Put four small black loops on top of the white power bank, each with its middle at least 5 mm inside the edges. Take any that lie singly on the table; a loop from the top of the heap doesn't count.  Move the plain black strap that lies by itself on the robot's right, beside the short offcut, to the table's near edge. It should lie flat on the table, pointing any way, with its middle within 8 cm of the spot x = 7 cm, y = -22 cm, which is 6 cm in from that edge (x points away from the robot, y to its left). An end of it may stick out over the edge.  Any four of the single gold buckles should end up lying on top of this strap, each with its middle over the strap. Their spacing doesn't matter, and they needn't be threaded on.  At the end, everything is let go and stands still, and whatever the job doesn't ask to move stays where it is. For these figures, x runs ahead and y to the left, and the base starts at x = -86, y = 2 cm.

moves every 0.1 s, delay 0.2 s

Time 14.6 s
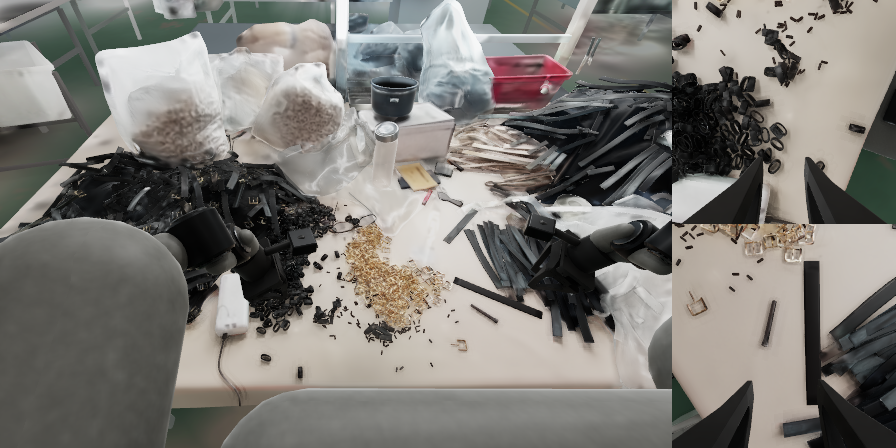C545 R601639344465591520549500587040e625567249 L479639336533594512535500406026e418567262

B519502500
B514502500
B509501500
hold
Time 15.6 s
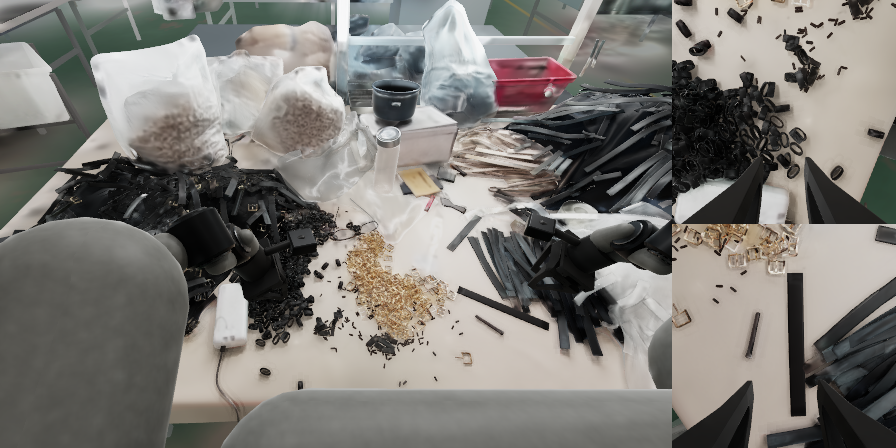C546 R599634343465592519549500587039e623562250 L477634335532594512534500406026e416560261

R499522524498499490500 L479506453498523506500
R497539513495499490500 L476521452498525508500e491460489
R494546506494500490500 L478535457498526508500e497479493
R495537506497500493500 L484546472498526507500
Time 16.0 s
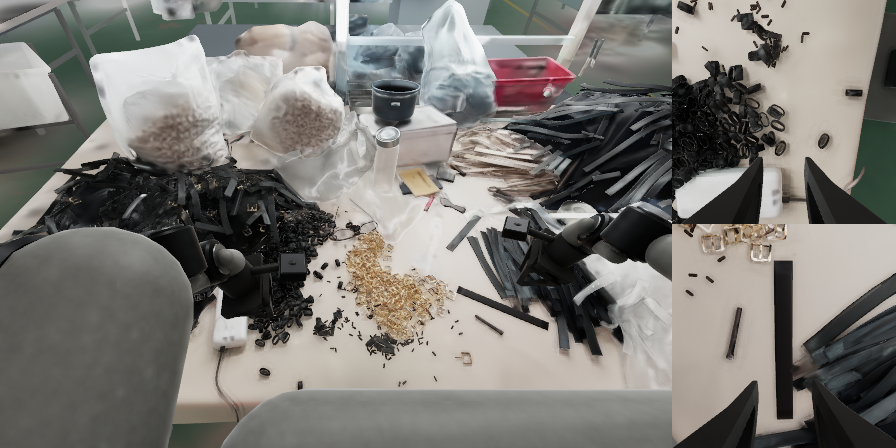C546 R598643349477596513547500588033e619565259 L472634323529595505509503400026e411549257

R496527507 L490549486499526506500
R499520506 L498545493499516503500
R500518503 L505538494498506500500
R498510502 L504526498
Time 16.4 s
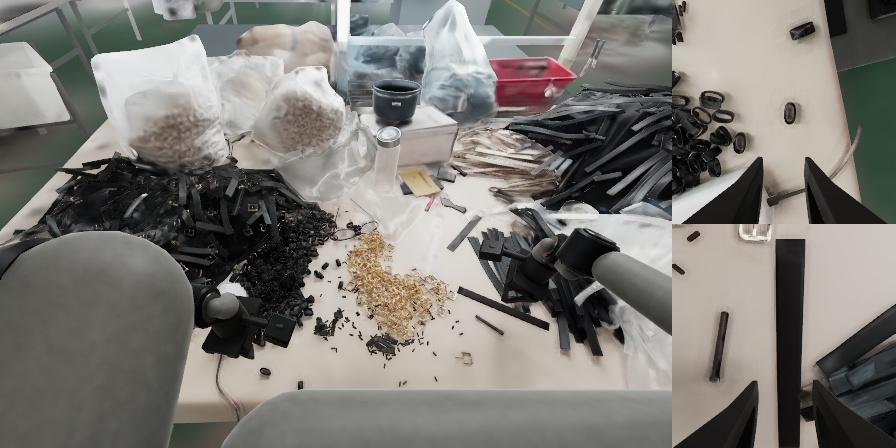C546 R597658349484598507547501588033e612573264 L465652312519598495474500403026e412551255

R497505501 L503520500
R499501502 L502510501
L501504501
hold
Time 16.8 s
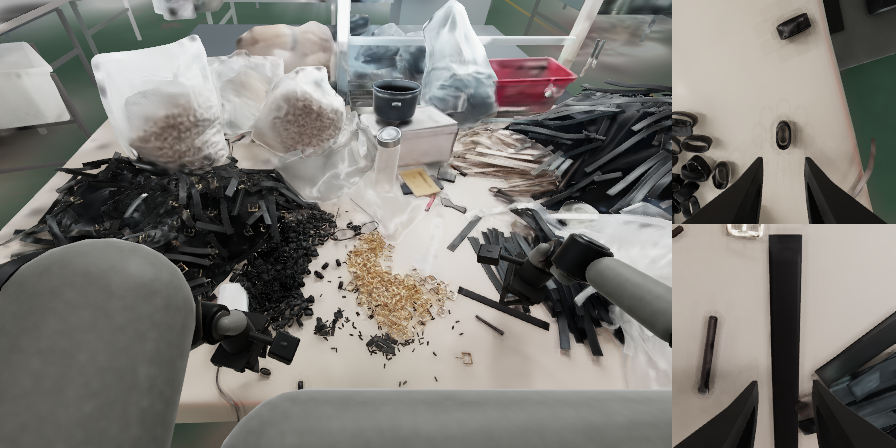C546 R597661350484598508548501588033e611575265 L466662311520598493471499404026e414559255

hold
hold
hold
hold
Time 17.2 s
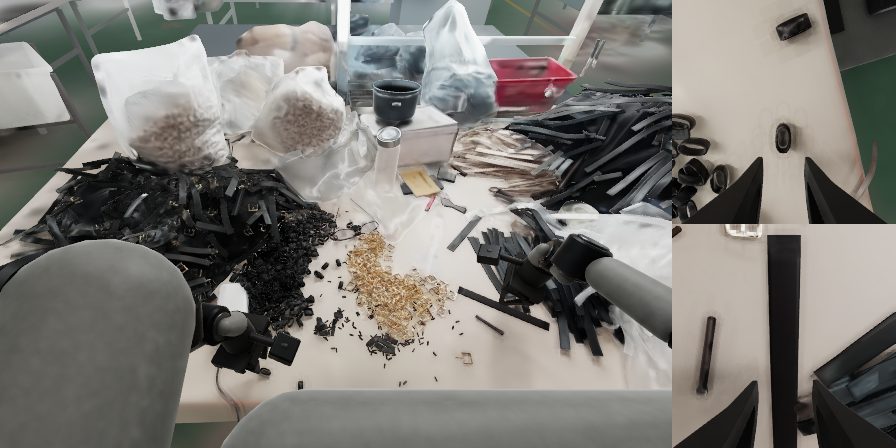C546 R597661350484598508547500588033e611575265 L466662311520598493471499404026e414560255

hold
hold
R498511500 L503508498500505500500
R496522500500501500500 L506516497500509500500
R493521499 L507516496500507500500
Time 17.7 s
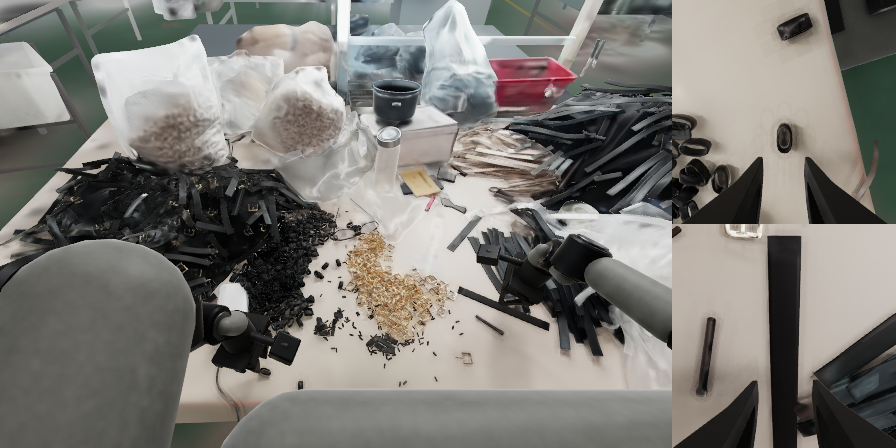C546 R597662350485598508547500588033e610576265 L466662312519598493469499405026e414561255

R493514499 L507512495500504499500
R498507501 L504508496
R500506500 L502507496
R500504501 L502505498
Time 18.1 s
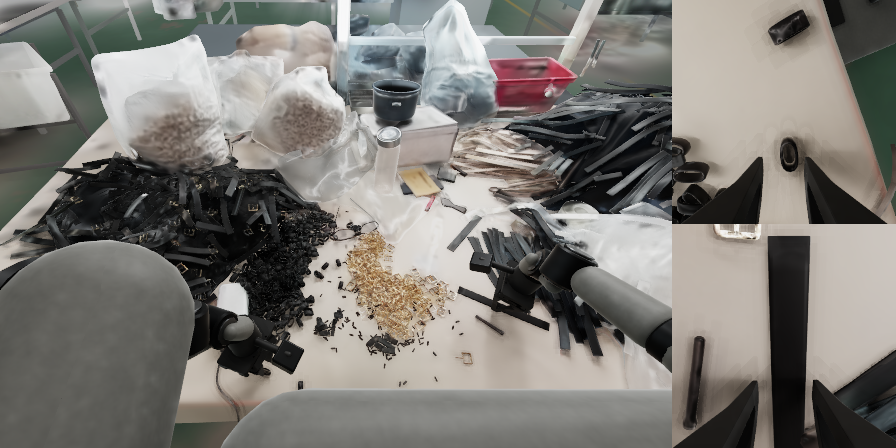C546 R596669350484598508548500588033e607579267 L467667312518598492462500408026e416565255

R500503501 L502505498
R500502500500500500475 L502503498500500500481
R500502500500501500475 L502502498500500500481
R500501499499501500487 L502501498500500500491
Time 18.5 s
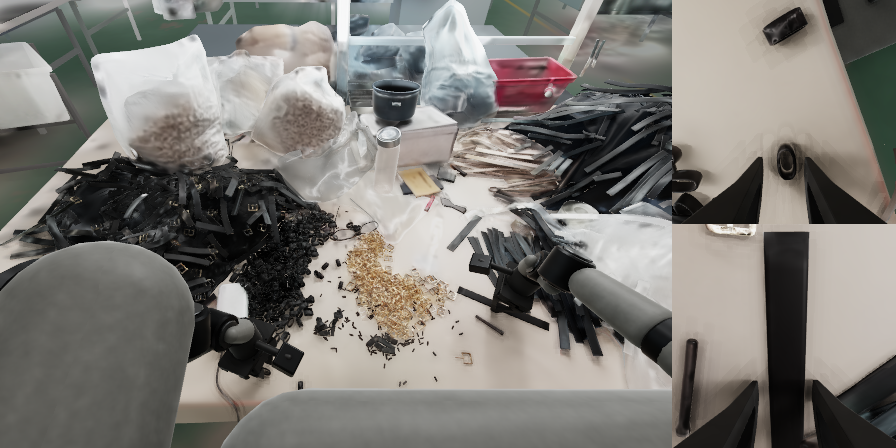C546 R596670351485598508548500588027e606580267 L467669311518598492461500408021e417566255

R500501499499500500494 L502501498
R500501499499500500494 L502501498
R500502498499501500495 L502501498
R500496498 L502496498
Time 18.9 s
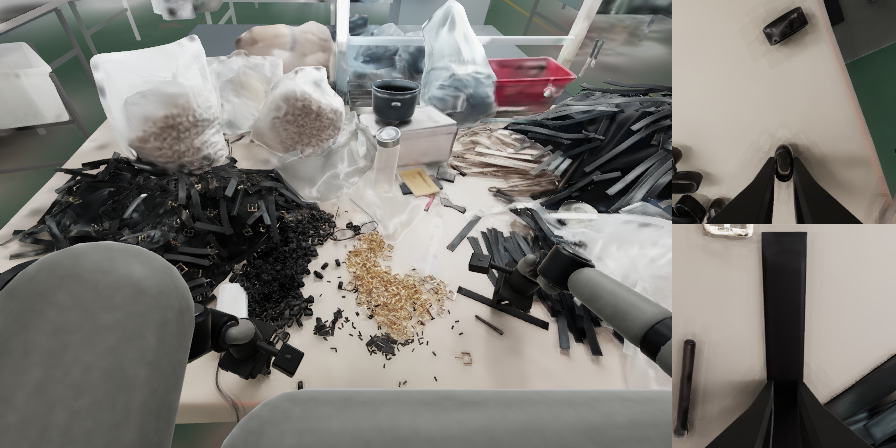C546 R596670351485598509548500588014e606580267 L467669311518598492461500408012e417566255

R500491499 L501491499
R500481498 L499480501
R501472496 L494473502
R502473492 L492473507
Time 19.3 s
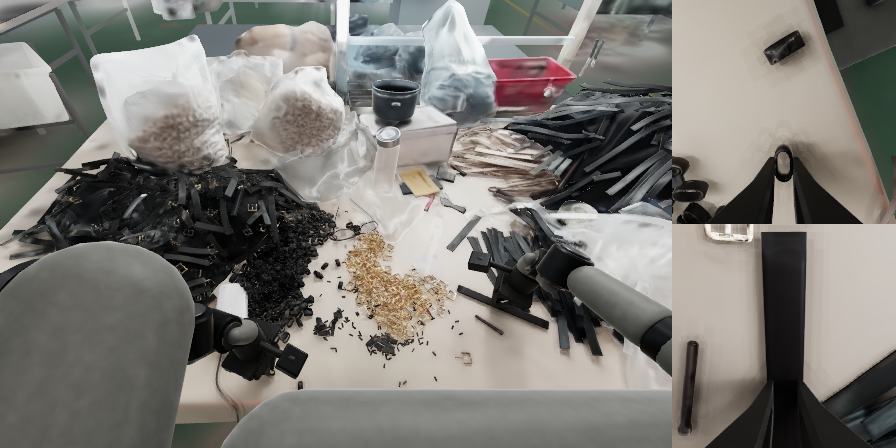C546 R595668351485599509549500587014e607579267 L469667311519598492460500408012e416565255

R502478488 L490479508
R502489490 L491489505
R502497494 L495494503
L498497502
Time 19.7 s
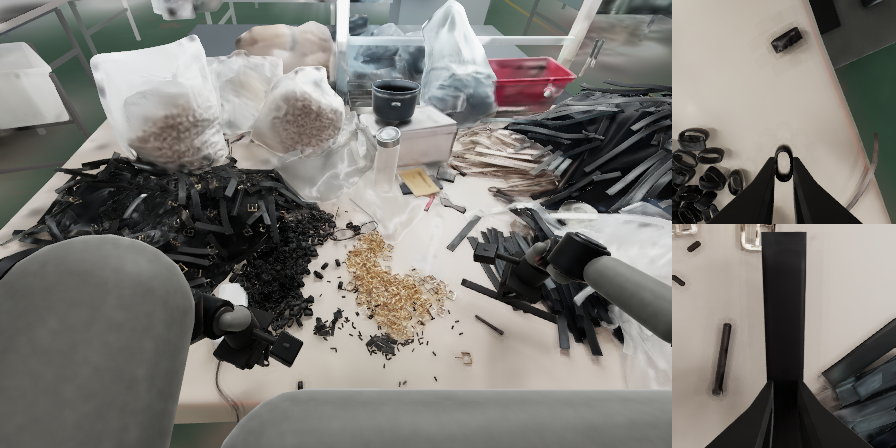C546 R595659349485598509548500588014e612574264 L467658312519598492460500408012e414559255

L498498502
L498498502
L498498502
R502499500 L498498502
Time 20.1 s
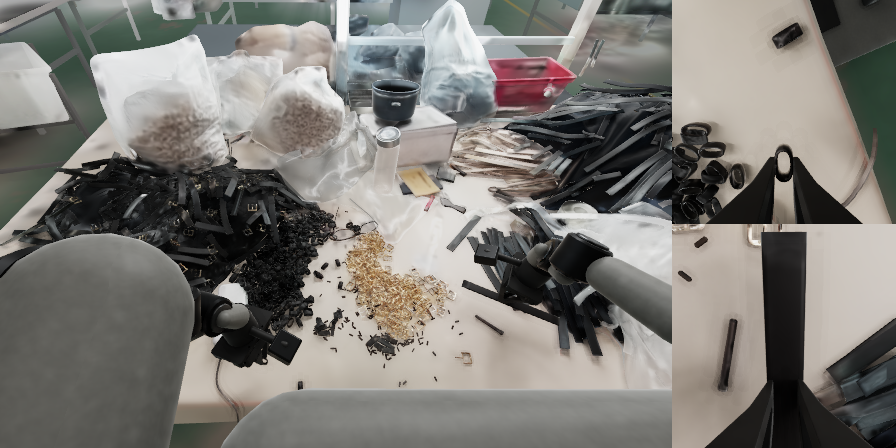C546 R595659348485599508548500588014e612574263 L467658312519598492461500408012e414558256

hold
hold
hold
hold
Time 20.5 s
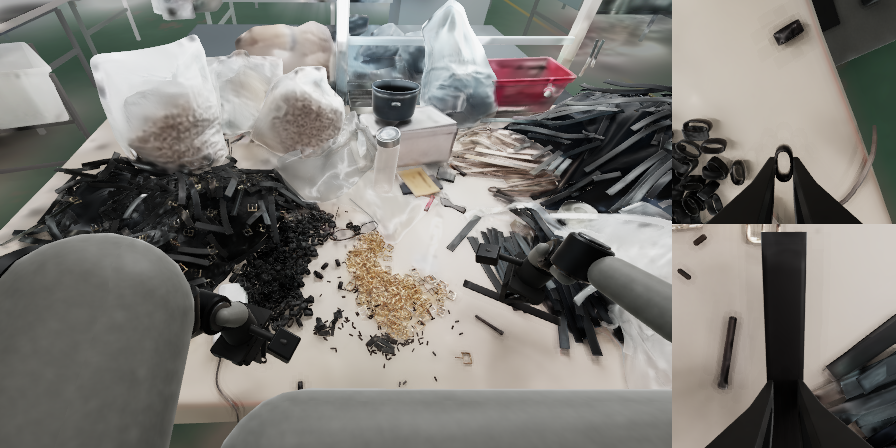C546 R595658348485599508549500587014e613573263 L467657313519598491461499408012e413557256

R497499487500492500490 L495493507500497500490
R494497475500485500490 L490487514500495500490
R492499456500476500490 L478489532501491500504
R491502444500470499490 L470497544500488501500
R491505437499467499490 L465502549500486501500
R491506436499467499490 L474500549500487498500
